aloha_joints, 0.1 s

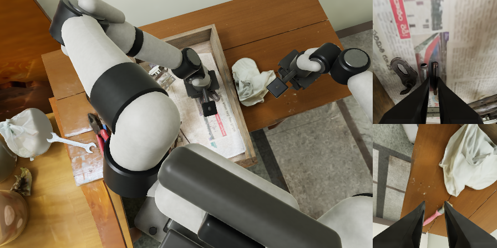R joints -49 36 -60 -99 -37 -19 -80, 428 -47 130, 0 0 -100, 35 94 0, 33. L joints -59 55 -98 -105 -29 9 -46, 303 184 21, 0 0 -100, -70 71 0, 14. Camera -19 54 912, 22 13 -97, 49 -87 0
[-1.029, 0.952, -1.710, -1.831, -0.504, 0.161, -0.801, 0.15, -0.859, 0.622, -1.051, -1.728, -0.637, -0.329, -1.395, 0.37]

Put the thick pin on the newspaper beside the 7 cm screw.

[-1.124, 1.066, -1.696, -1.926, -0.397, 0.097, -0.839, 0.15, -0.865, 0.595, -1.123, -1.807, -0.651, -0.346, -1.404, 0.49]
